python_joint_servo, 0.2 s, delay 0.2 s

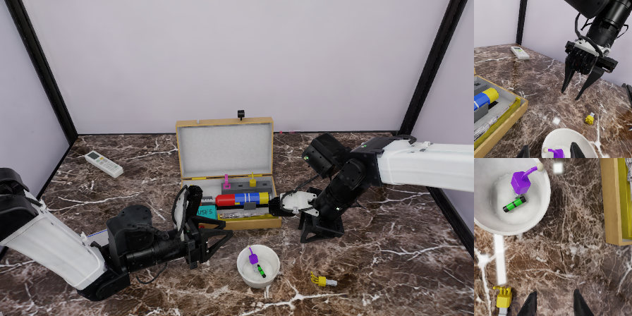R joints 42 97 68 -46 -13 -47, 257 -144 87, 6 36 -93, 100 -6 4, 30. L joints -52 102 28 67 14 -15, 238 31 124, 40 -91 -12, -86 -42 30, 35. Camera -169 -1 663, 76 0 -65, 0 -100 -1
right.servo_j([0.727, 1.688, 1.195, -0.802, -0.235, -0.817])
right.gripper.move(0.030)
left.servo_j([-0.899, 1.788, 0.485, 1.177, 0.244, -0.258])
left.gripper.move(0.035)

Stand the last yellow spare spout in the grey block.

right.servo_j([0.751, 1.516, 0.990, -0.862, -0.136, -0.740])
right.gripper.move(0.029)
left.gripper.move(0.034)
